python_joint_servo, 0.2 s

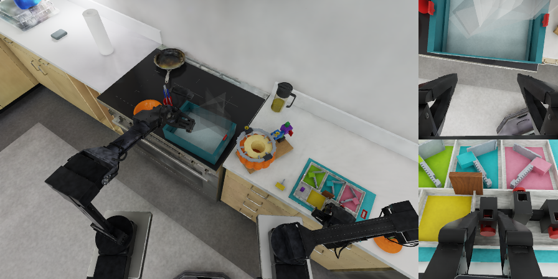R joints -81 57 50 -43 -74 -12, 183 -577 38, 73 -48 -49, -55 -83 0, 22. L joints -25 6 13 2 40 -2, 432 108 303, 43 -18 -88, -38 -93 0, 78. Camera -99 -23 1082, 51 2 -86, 5 -100 1
right.servo_j([-1.412, 1.001, 0.877, -0.746, -1.286, -0.214])
right.gripper.move(0.022)
left.servo_j([-0.444, 0.112, 0.234, 0.027, 0.706, -0.031])
left.gripper.move(0.078)

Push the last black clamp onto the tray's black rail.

right.servo_j([-1.409, 1.015, 0.865, -0.745, -1.287, -0.219])
right.gripper.move(0.000)
